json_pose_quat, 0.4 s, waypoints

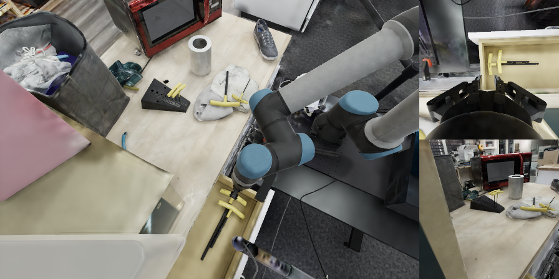R 267 473 54, -1 0 -100, 4 100 0, 33. Camera 290 653 798, 19 -35 -92, -88 -47 0
{"arm": {"position": [0.267, 0.473, 0.054], "rotation": [0.003, -0.019, -1.000, 0.001], "gripper": 0.033}}

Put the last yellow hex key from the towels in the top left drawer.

{"arm": {"position": [0.366, 0.353, 0.104], "rotation": [0.003, 0.050, -0.999, 0.001]}}
